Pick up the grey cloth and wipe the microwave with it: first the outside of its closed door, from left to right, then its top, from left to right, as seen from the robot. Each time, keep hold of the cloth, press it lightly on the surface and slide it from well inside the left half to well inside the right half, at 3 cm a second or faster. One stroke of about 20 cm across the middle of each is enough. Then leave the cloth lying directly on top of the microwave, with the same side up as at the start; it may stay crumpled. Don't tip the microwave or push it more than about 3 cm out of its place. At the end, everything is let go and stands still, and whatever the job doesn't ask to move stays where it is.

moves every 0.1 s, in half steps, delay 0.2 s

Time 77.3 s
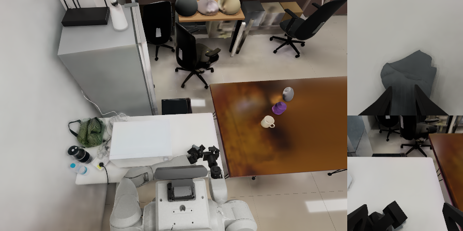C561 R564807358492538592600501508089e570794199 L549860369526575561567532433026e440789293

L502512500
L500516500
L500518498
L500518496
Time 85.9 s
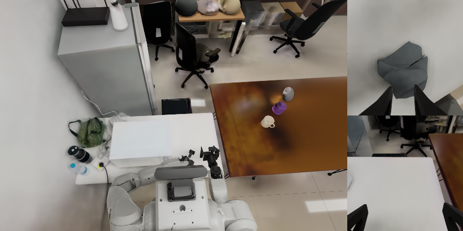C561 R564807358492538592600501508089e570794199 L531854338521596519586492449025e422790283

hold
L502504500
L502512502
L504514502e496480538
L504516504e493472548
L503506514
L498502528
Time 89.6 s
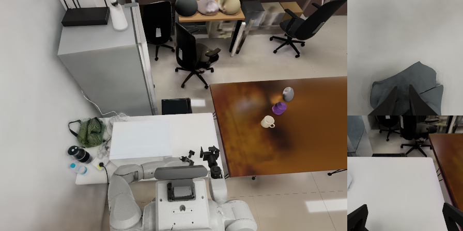C561 R564807358492538592600501508089e570794199 L533868342522595522586492449014e424783296

L498504494
L498504496
L500504496
L500504498
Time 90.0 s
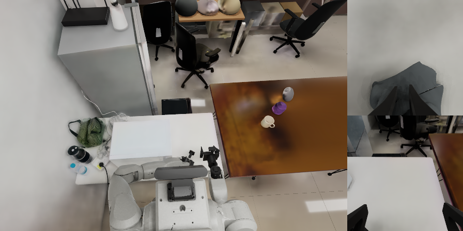C561 R564807358492538592600501508089e570794199 L533868342521595522586493450014e424783296

L498502498
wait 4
L502492502
L506482506502498498490
L511474521510494497490
L514466539516490495490
L519472553520488495490
L521478561524488493490e521514489
L525486561524488493490e527518485
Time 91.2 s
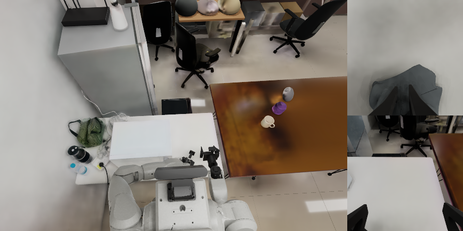C561 R564807358492538592600501508089e570794199 L534867343520594527588495452013e425783295

L523500549520486493490
L522506541518488495490
L522500543518490495490
L514496537512494497490
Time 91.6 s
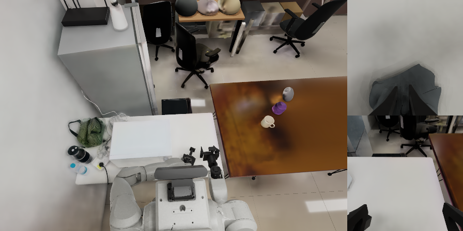C561 R564807358492538592600501508089e570794199 L537867353520588543592499460013e429786293

L507498526508496496490
L503496518506496498514e509508488
L499494514504498500513e505510486
L498496504500498500511
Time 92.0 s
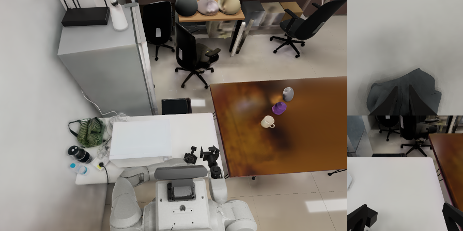C561 R564807358492538592600501508089e570794199 L540867358521584550593499463013e433787293

L498490508
L498474508
L496462506
L494452492498506500500
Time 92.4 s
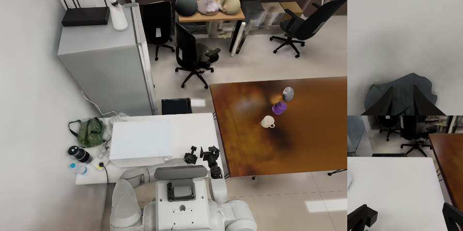C561 R564807358492538592600501508089e570794199 L540866358520584551593500464023e433789291

L493446480496510502500e473500484
L491442477494512502500e473502480
L493446474494512502500
L495468484498508502500
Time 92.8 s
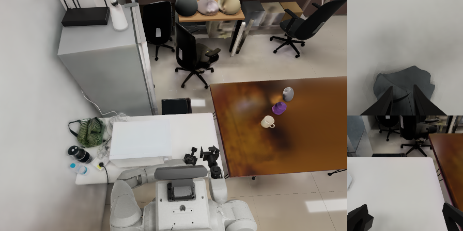C561 R564807358492538592600501508089e570794199 L539860353521586546591500459024e429788290

L498482504
L497488518
L499488518
L499486518
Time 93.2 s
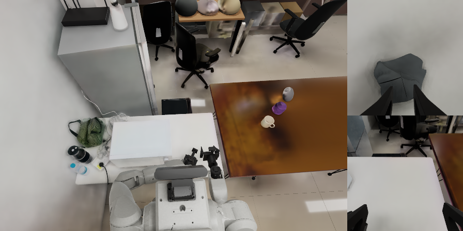C561 R564807358492538592600501508089e570794199 L539855348522588543589500454024e427789288

L499486516
L499490512
L497494510
L498496506
hold
